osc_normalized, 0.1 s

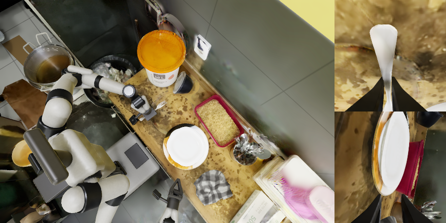R 243 -343 94, 74 53 -41, 34 24 91, 23. L 362 45 63, 16 -2 -99, 4 100 -2, 9. Camera 253 -237 1101, 18 21 -96, 77 -63 1

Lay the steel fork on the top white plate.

[0.000, 0.000, 0.000, 0.000, 0.000, 0.000, 0.47, -0.002, 0.005, -0.003, 0.000, 0.000, 0.000, 1.00]
